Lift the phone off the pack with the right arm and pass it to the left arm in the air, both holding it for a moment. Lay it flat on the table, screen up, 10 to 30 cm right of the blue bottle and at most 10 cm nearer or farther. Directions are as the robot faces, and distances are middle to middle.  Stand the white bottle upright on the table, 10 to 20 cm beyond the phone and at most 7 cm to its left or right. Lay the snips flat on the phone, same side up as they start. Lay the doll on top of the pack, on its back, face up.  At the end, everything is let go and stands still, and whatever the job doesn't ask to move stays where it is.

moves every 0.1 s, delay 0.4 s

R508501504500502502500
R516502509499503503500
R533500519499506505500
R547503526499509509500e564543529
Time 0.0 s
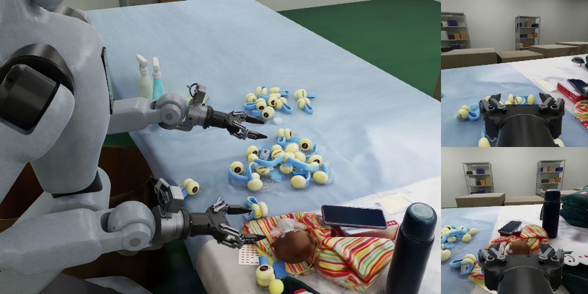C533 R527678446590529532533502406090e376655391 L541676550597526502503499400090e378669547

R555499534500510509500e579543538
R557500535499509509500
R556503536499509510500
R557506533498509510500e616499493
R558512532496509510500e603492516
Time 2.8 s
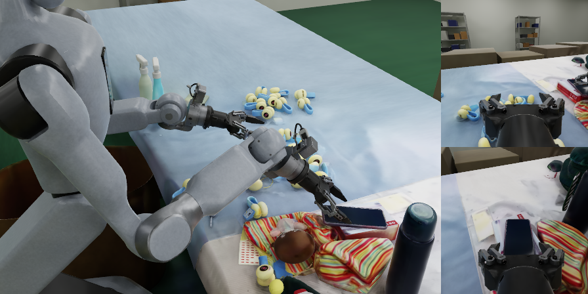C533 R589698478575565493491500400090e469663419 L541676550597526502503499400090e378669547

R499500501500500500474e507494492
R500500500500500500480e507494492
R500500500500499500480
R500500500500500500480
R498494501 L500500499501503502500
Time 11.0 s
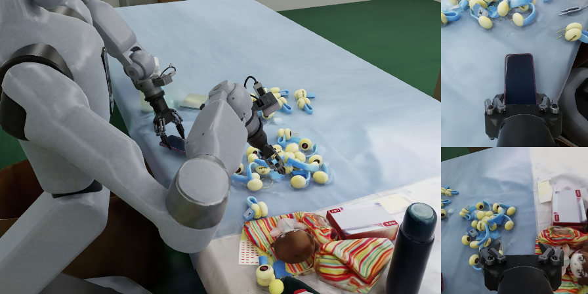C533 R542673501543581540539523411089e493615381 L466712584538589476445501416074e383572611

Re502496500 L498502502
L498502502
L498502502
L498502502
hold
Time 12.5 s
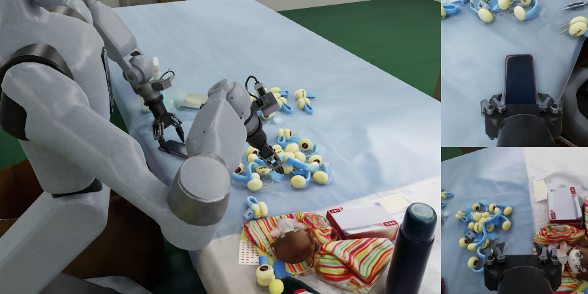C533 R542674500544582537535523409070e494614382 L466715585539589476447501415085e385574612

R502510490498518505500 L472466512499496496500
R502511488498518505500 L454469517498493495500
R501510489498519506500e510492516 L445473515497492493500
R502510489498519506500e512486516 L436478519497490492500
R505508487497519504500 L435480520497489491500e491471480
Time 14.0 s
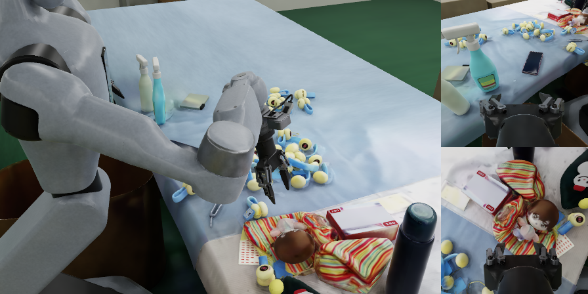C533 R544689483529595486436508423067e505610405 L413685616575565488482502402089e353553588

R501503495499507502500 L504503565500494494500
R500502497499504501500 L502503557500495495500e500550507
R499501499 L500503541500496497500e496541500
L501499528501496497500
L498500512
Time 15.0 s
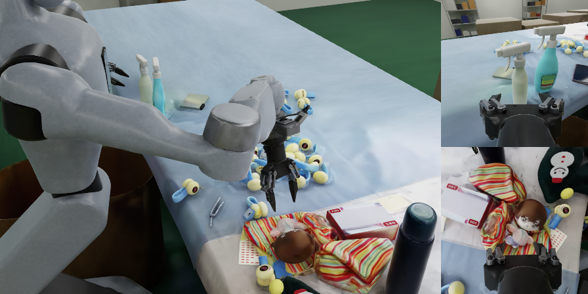C533 R546692478518595476419501442067e507604411 L412685662587550501500501400089e346589592

R500504498499499499500 L505503499
R500509497497497498500 L510506499
R500516496496495497500 L519511498
R499520495495494496500 L524514497e500514500
R500521493495495497500 L526514496e500517499
R500519495497496499500 L527510499
R503517495e496515498 L525513499
R505517494e496516497 L525514498
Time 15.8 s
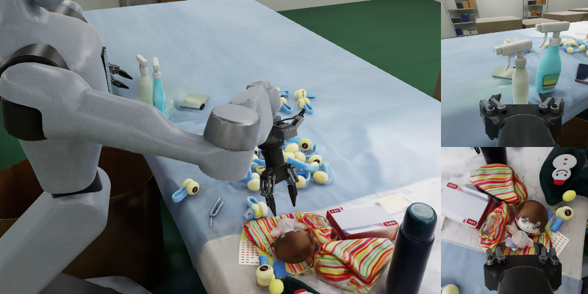C533 R547696476523593472421501439067e507605412 L417689662586551501500501400089e348590593

R502514495 L518510498e502513500
R504509496 L512506498e498512497
R503504499500500499460 L506500501500499499460
R501501499500500499460 L502499500500500500460
R499501499500500500463 L499500500500500500460
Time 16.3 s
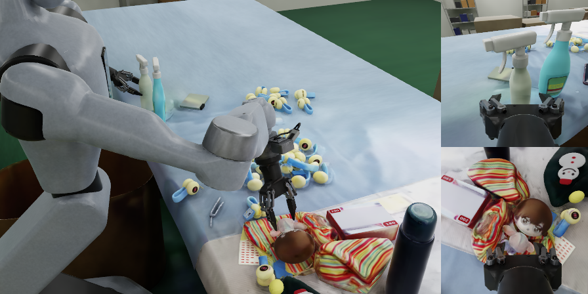C533 R547705474526592470424500435067e506610412 L429696661586550500500501400089e350596595

R499501500500500500475 L499500500500500500472
R500501500500500500476 L499500500500500500482
R499501500500500500477 L499500500500500500482
R499501500500500500477 L499500500500500500482
R500496500 L497494502
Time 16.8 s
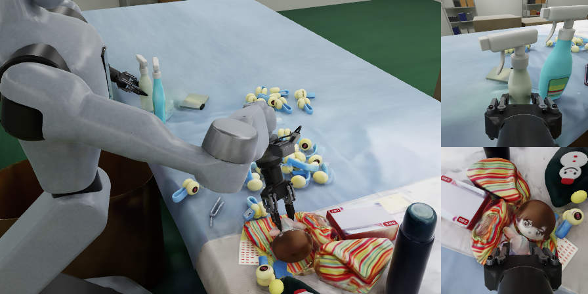C533 R548707473526592470424501435042e506611412 L431696661586550500500500400049e350599594

R500491500 L494489504
R502480500500499500490 L487478504
R503471500501498500490 L481470501
R507469502501494500490 L471473486500498500490e473481475
R509471502500490500490 L466478473500497499490e466481465
R511478502500487499490 L468483459500497499490
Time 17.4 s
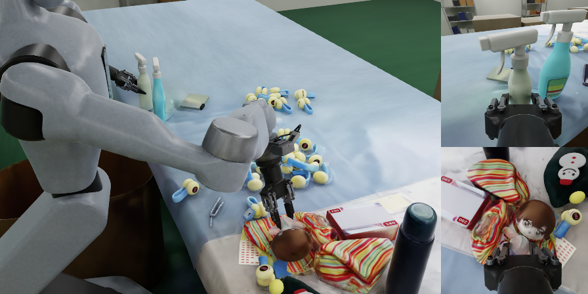C533 R548706473526592470424500435041e506611412 L430695662586551500500500400049e349598594

R514482502501484499490 L475487451501498499490
R516488502501481500490 L489491441500499499490
R518491502501480500490 L499494437499498499490e475482452
R518493502501479499490 L514495436499498499490e479487454
R518492501500479499490 L523495440
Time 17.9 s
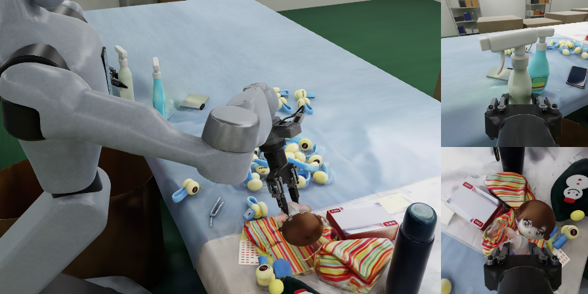C533 R551693473530592473434500425041e507603408 L414684652586551504504500400049e336588580

R518493501500479499490 L536496442500499498490
R519493502500479499490 L542497446499498499490
R518493500500479500490 L552496453499499498490
R519492500500479500490 L556496460499499498490
R520492499500479499490e494499485 L562497471
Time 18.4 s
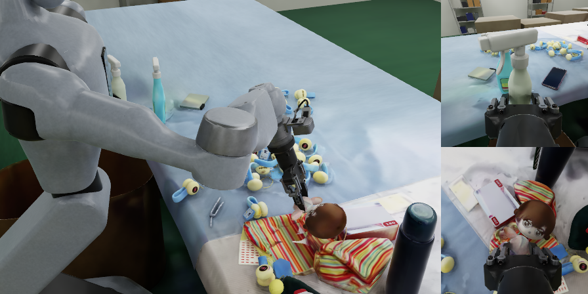C533 R560689475538592489471500404041e505599398 L415683620585551508509501400049e325578558

R520493500500479499490e494499487 L566498477499500498490
R519494501501480500490 L569497484500500498490
R520492499501480499490 L570498486500500498490
R521493498500480499490 L571498487500500498490e523531547
R520494498500481500490e502471504 L570498487499500498490e531530552
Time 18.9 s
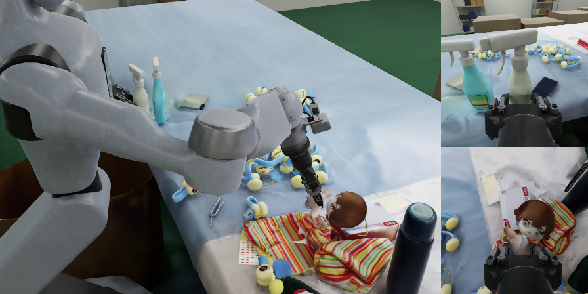C533 R568686476539592505513500401041e503596391 L440684603585552512513501401049e325580557

R523500499500486500490e507463515 L569498486499500498490
R529505495498490498490 L568498488
R526514496499495499490 L567500488500500498490
R525518497e508496524 L565502491e561522550
R517517499e507493522 L553512493e562512545
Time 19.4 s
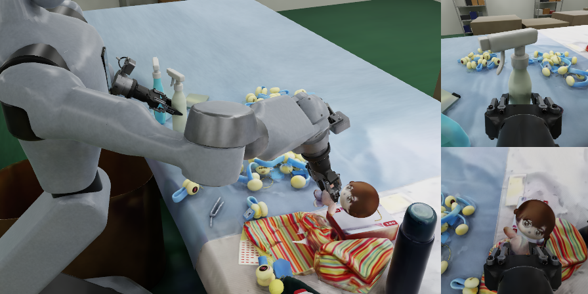C533 R576685478533592521549502413041e502590390 L474685598584552514516501401049e336595578

R511511497 L543521496
R506506498 L525524500
R502506500e502491511 L515517501
R501503502e502486513 L506512501
R502499499 L503507501
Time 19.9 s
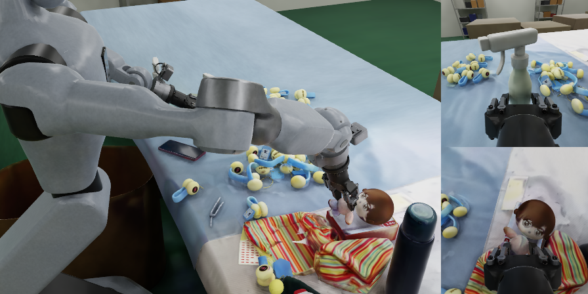C533 R586692477532592523555502417041e506584400 L502687594585550515517500401049e359607600

R502498499 L502502501
R502498500e500496504
R502498500e500496504
R502498500
hold
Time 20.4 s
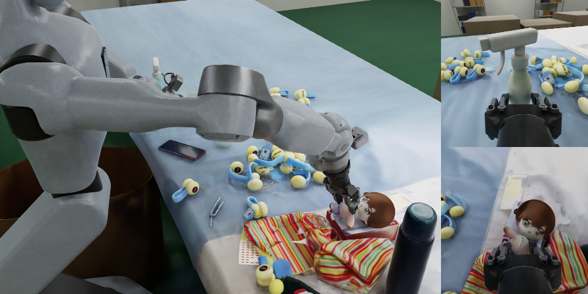C533 R587695477532592523555501416041e507581403 L509696594585550514516500401049e370612604

hold
hold
hold
hold
hold
R499500500500500500528 L500500500500499500540
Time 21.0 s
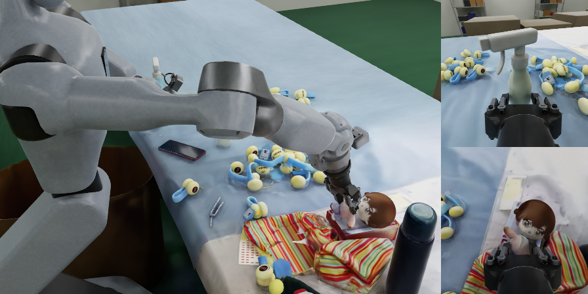C533 R587694477533592522555501416041e507580404 L509696594585550514517500401049e370612604

R499500500500500500528 L500500500500499500540
R499500500499500500522e501489509 L499500499500500500532
R499500499499500500507e501486511 L499499499500500500513
R499498499 L493495497
R499499498 L487491496
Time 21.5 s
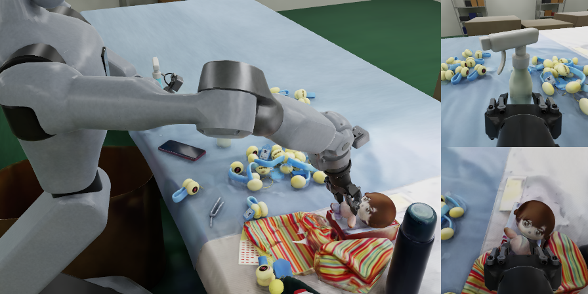C533 R587694477533592523555501416053e507580404 L509696594585550515517500402066e370612604

R497493498 L474485492500501501500
R496488497e497478504 L465479489500503501500
R493477495e494469501 L468481477501509503500
R489470492 L474484471501514505500
R487465490500500500522 L486487459502522508500
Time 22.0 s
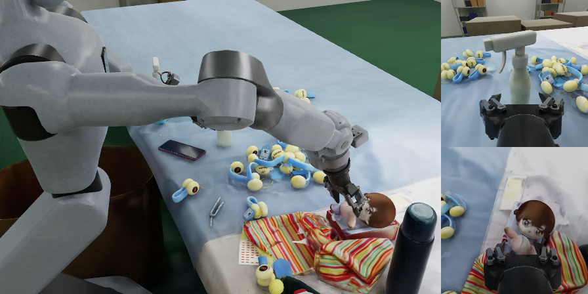C533 R587693477533592522555500417068e506576406 L505694593585550515517500401088e367609603

R486465489500500500522 L492491452503527510500
R488469491500501500515e486466495 L500492446503530509500
R488473492e487466500 L502496446504531510500e537482524
R492482493 L505498447505532509460e550484528
R495489495 L506500448506533508460
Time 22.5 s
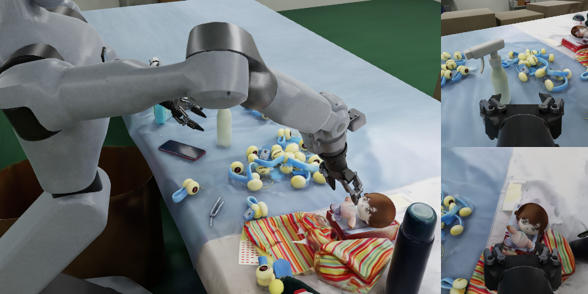C533 R582680474533592522555500417080e503564402 L492687577580559493489502401088e357596600

R497496496 L508505453508533507465
R499499496e497483514 L511506454508533506484
R499501496e497482518 L513508455508533505494
R500500495 L515510457509533503500
R501501496 L515512458510533503500
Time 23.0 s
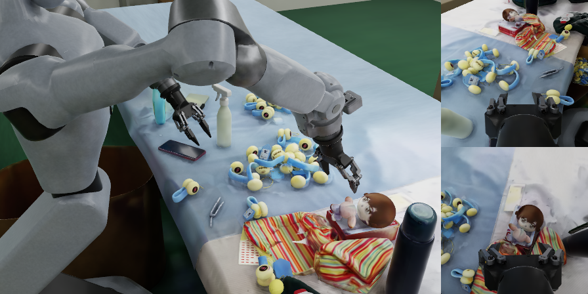C533 R578669472533592522555500417089e498554399 L493687548553574457435503424053e379589610

R501501498 L515512458510533503500
R501500498e497487516 L515514460508532502500e585504476
Re497486517 L514517462507532502500e578509468
R502499497 L511522468504527502500
L510523474503524500500
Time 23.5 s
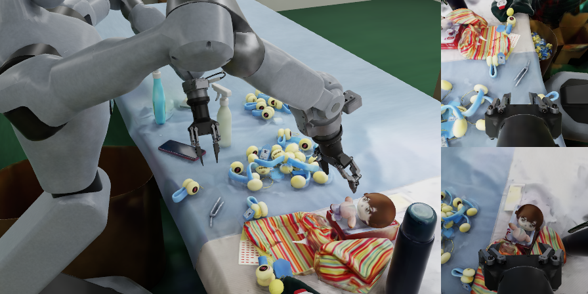C533 R577669471533592522555501416089e497550403 L497692524515585449403503477043e423586613

L506520487502516500500
Re498492511 L503514492500509501500
Re498492511 L501508498500503501500
L500504499
hold
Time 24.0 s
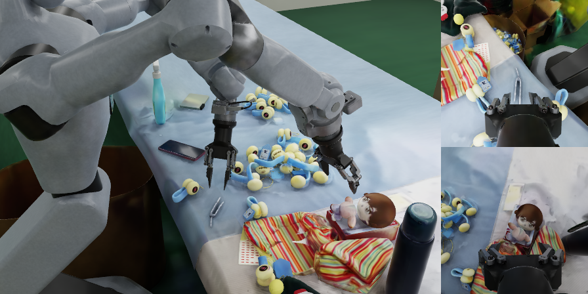C533 R578669471533592522555500416089e497547406 L502701507488589456404501529043e458588599

hold
hold
hold
hold
hold
